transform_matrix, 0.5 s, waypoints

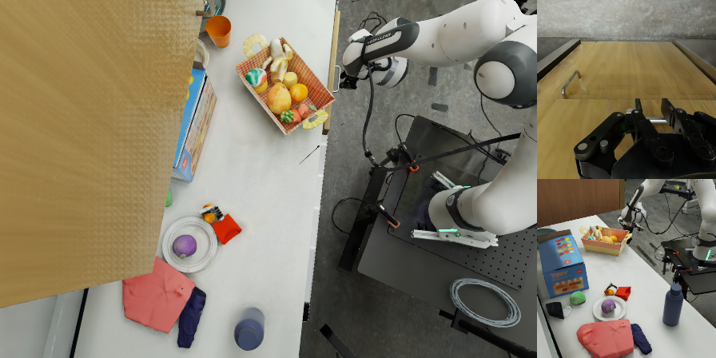R 492 -311 -122, 29 9 -95, -30 96 0, 34. Camera 496 343 995, 8 -18 -98, -91 -41 0
matrix: -0.911 -0.296 0.288 0.492 -0.284 0.955 0.086 -0.311 -0.301 -0.004 -0.954 -0.122; gripper: 0.034

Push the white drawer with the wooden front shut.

matrix: -0.911 -0.287 0.297 0.518 -0.273 0.958 0.088 -0.304 -0.309 -0.001 -0.951 -0.123
